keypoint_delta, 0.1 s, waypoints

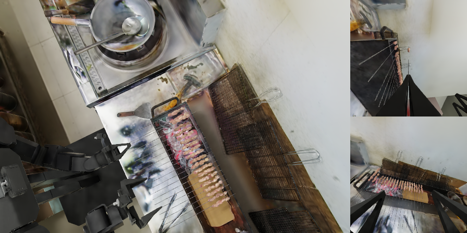R -83 755 -129, 85 33 41, 51 -29 -81, 99. L -207 970 32, 89 -6 45, -3 -100 -7, 1. Camera 1289, -1 99 16, 100 1 0

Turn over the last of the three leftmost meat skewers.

L499531502505518494502509493
